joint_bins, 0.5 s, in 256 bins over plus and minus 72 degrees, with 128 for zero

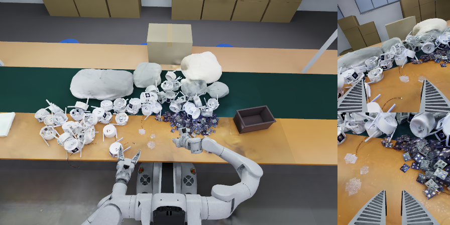R joints -40 -59 -57 -130 120 -38 -62, 501 -54 118, 49 30 -82, 33 -93 -14, 33. L joints 167 45 -24 -165 -27 19 33, 370 253 227, 94 -2 -35, -12 -95 -28, 118. Camera -92 16 1373, 55 -1 -83, 1 -100 2

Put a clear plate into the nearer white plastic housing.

194 177 36 136 148 196 129 72 128 128 128 128 128 128 128 251
